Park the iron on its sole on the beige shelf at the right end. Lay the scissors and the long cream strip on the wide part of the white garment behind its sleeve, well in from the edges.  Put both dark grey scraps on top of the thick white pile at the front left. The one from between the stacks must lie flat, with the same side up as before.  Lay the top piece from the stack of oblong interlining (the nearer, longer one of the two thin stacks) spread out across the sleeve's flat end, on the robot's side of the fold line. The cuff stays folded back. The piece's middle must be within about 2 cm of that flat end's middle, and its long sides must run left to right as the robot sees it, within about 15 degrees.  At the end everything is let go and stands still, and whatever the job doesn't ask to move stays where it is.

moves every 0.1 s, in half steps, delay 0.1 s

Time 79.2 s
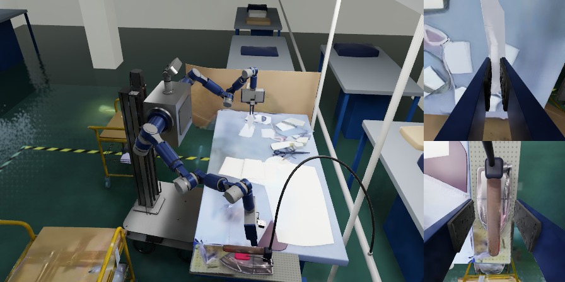C535 R546783469518598499490500401047e482733512 L570778735501600499400501503009e532754761 E506552

hold
L499504490e501502494
L495516460500500502492e503508477
L487530425501500506492e505512459
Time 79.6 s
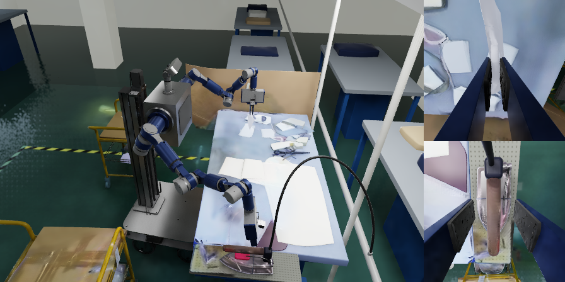C535 R546783469518598499490500401047e482733512 L570779734500600500400500503009e532754760 E506552

L477542390501500508492e505516439
L463546363503500506492e503518421
L449548343503500506492e499518407
L433546333503500506492e494516398
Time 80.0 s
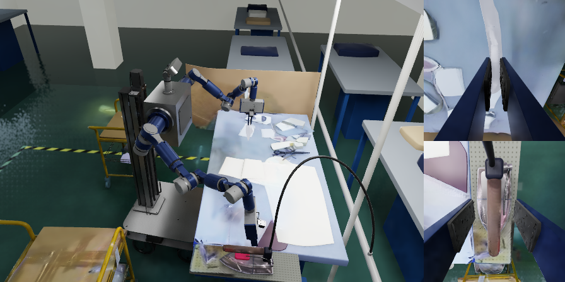C535 R547783470518598499490500400047e482733513 L565786713496600501400496502009e533757750 E506552

L417540327e487512391
L406530336500502498492e481506393
L396522343500504496492e475502396
L398514359499504494492e472496403
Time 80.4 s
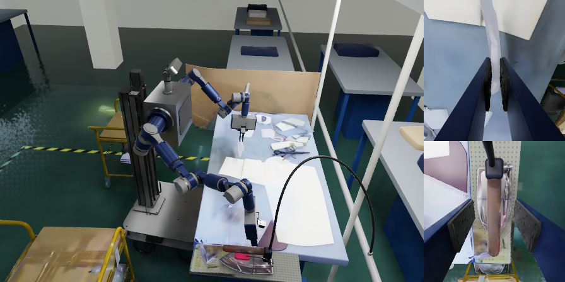C535 R547783470518598499490500400047e482733513 L546796673495600502400495501009e530760725 E506552

L403508379497502494492e471492413
L416502403497502494492e474490431
L435498431497502494492e480490448
L461498460e486496471
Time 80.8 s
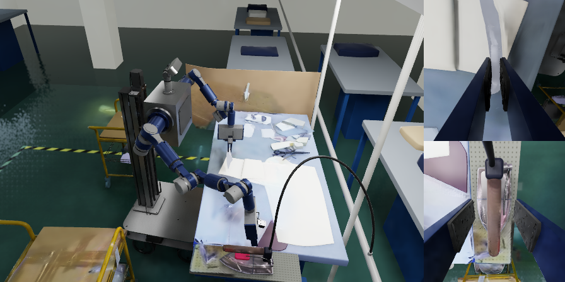C535 R547783470518598499490500400047e482733513 L527797650499600501400499502009e525759708 E506552

L484500486e495498491
hold
hold
hold
